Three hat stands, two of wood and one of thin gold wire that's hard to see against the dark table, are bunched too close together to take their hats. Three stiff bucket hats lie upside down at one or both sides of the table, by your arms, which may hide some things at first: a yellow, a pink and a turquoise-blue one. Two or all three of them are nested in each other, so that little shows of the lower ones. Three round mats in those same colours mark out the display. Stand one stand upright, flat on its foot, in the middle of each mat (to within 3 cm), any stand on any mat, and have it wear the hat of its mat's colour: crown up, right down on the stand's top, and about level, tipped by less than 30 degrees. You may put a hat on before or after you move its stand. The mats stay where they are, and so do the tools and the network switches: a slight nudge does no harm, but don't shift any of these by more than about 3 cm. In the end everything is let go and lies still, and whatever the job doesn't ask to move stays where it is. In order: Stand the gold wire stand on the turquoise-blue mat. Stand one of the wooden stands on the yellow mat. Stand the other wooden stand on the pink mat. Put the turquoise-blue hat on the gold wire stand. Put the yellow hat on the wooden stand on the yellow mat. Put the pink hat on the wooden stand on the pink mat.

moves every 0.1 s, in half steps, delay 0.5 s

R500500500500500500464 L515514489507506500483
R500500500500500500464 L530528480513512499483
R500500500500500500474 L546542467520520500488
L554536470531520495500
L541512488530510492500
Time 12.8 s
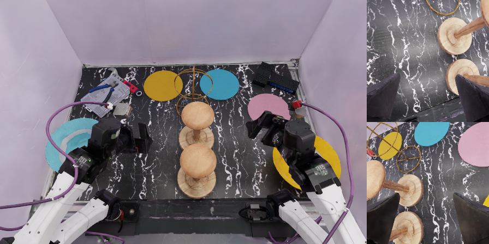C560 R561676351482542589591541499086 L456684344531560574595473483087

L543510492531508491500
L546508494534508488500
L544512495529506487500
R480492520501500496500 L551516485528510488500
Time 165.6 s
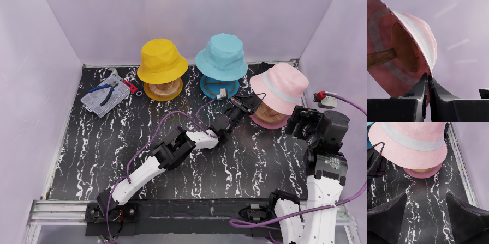C560 R594673354515546587598503482064 L571687392558451565463413468001

L504498495
L504504498
L503508500
L504508501
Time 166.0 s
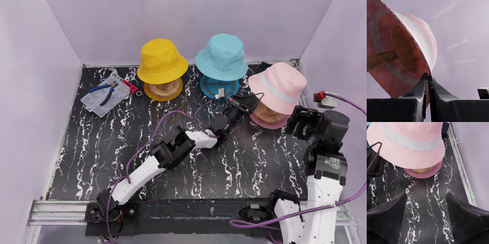C560 R594673354515546587598503482064 L569687393558450565462413467000

L504508501
L504508501
L504508501
L504508501
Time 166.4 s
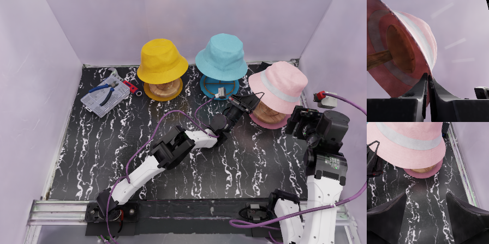C560 R594673354515546587598503482064 L569686392558449564461414467000

L503508500
L503508500499500502534
L503506500499500502534
L505516504496500505529
L508528506493500510500
L511538508492500514500
L515550511490500517500
L519558511487500521500
L521562513486500522500
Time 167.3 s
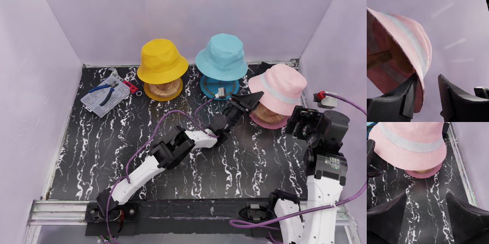C560 R594673354515546587598503482064 L569686392558449564460414467033

L521566513485500524500
L519568511485500524500
L516570509485500524500
L514568508485500524500
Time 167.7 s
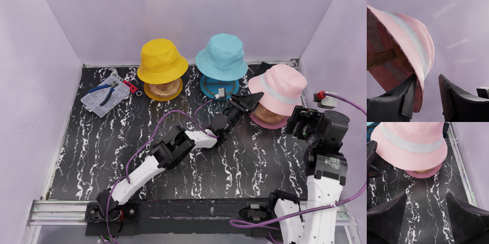C560 R594673354515546587598503482064 L570688392559452565462413469034

L509566504486500522500
L508562503486500522500
L503556502487500521500
L502550501489500522500
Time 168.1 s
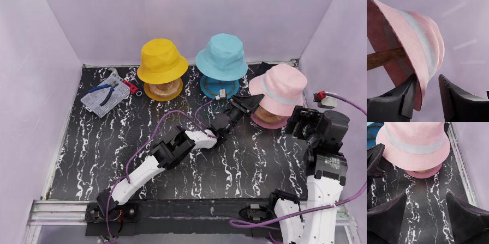C560 R594673354515546587598503482064 L572693394562459567469409473034

L500540500491500519500
L498534499491500519500
L499524502495498514500
L499518502495498511500
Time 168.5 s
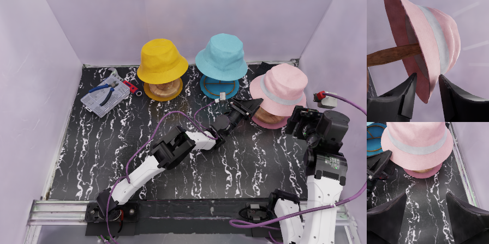C560 R594673354515546587598503482064 L572702394566469569477405479034

L492510497496498509500
L486508492497498510500
L472504484496498512500
L464494479496498512500
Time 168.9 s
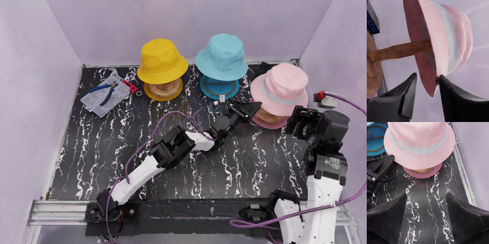C560 R594673354515546587598503482064 L572707393568476570483403484034

L453486473496498512500
L446476468497498510500
L435458463500498507500
L429442458
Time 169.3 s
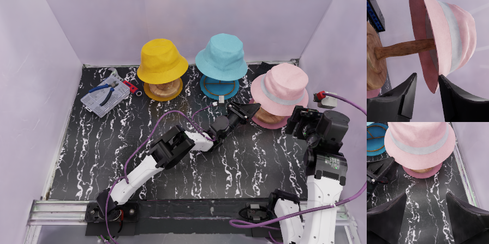C560 R594673354515546587598503482064 L571709392568480570486402486034

L427432457
L431428459506498499500
L452450475506498499500
L473478490
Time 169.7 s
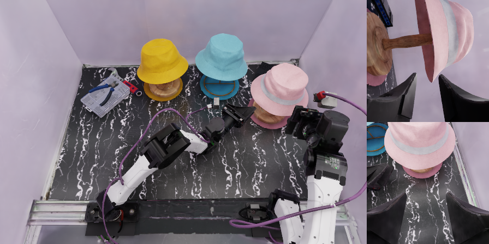C560 R594673354515546587598503482064 L564708387570489571493401491034

L489506502
L494526505501498506500
L494530505501498506500
L494528505501498506500
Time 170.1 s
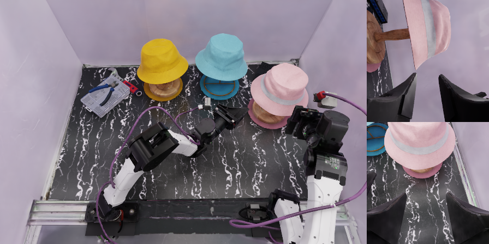C560 R594673354515546587598503482064 L554697380570489571494401491034

L495528506501496506500
L497524508499498504500
L498522506
L499522504
L500522503
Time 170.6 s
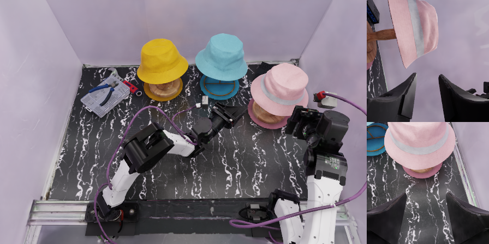C560 R594673354515546587598503482064 L552693379570486570491401489034

L502518501
L503510500
hold
hold
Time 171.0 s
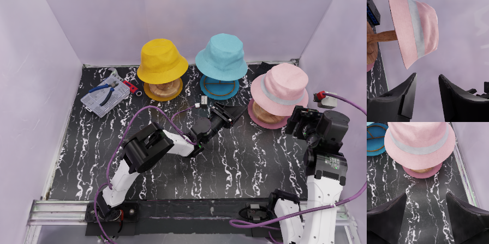C560 R594673354515546587598503482064 L551693379569486571492401488034

hold
hold
hold
hold
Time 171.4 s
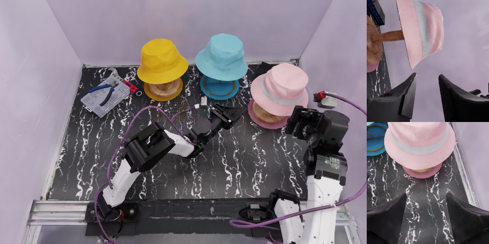C560 R594673354515546587598503482064 L551696380569488571493401489034

hold
hold
hold
hold
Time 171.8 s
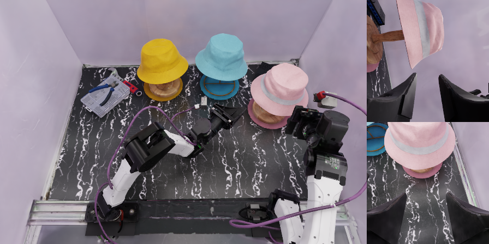C560 R594673354515546587598503482064 L551696380569488571493401489034

hold
hold
hold
hold
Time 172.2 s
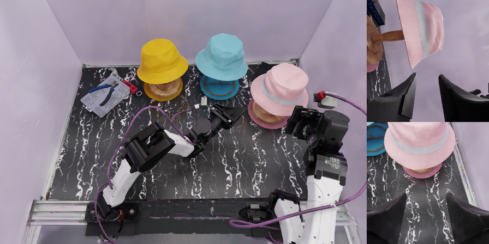C560 R594673354515546587598503482064 L551696380569488571493401489034

done
